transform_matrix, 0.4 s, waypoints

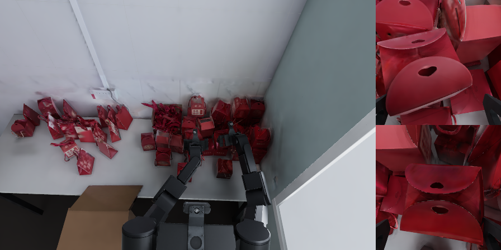R 626 -197 194, 52 33 -79, 34 -93 -15, 99. L 606 -16 186, 77 -5 -63, 1 -100 10, 99. Camera -113 43 1385, 57 0 -82, 3 -100 2
right matrix: 0.779 0.343 0.524 0.626 0.189 -0.926 0.325 -0.197 0.597 -0.154 -0.787 0.194; gripper: 0.099
left matrix: 0.633 0.011 0.774 0.606 0.083 -0.995 -0.053 -0.016 0.770 0.098 -0.631 0.186; gripper: 0.099

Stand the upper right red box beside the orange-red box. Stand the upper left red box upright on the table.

right matrix: 0.785 0.310 0.536 0.635 0.191 -0.945 0.267 -0.187 0.589 -0.108 -0.801 0.178; gripper: 0.100
left matrix: 0.640 0.068 0.765 0.625 0.095 -0.995 0.008 -0.005 0.762 0.068 -0.644 0.172; gripper: 0.100
